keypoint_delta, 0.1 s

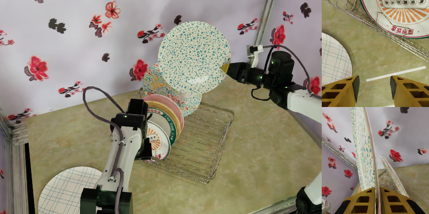R 220 653 787, -85 8 52, 44 64 62, 4. L -82 792 519, -6 96 26, 99 3 11, 40. Camera 964, 0 73 68, 100 0 0

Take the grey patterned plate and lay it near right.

R515500472495490489487488481 L490470508577472502572511510
